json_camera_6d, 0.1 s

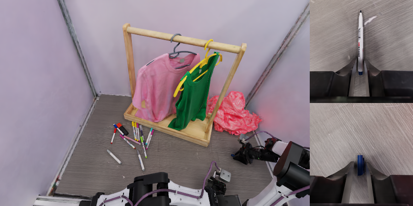R 462 301 883, -62 11 78, 60 -57 56, 24. L 279 425 766, 35 -4 94, 88 37 -31, 17. Camera 864, 1 -69 -73
{"right": {"position": [0.462, 0.301, 0.883], "rotation": [-0.503, -0.814, -0.289, 0.600, -0.570, 0.561], "gripper": 0.024}, "left": {"position": [0.279, 0.425, 0.766], "rotation": [0.331, -0.930, -0.162, 0.877, 0.367, -0.311], "gripper": 0.017}}

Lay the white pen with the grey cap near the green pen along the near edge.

{"right": {"position": [0.465, 0.275, 0.865], "rotation": [-0.551, -0.765, -0.333, 0.594, -0.640, 0.488], "gripper": 0.023}, "left": {"position": [0.284, 0.401, 0.740], "rotation": [0.282, -0.943, -0.176, 0.877, 0.328, -0.352], "gripper": 0.017}}
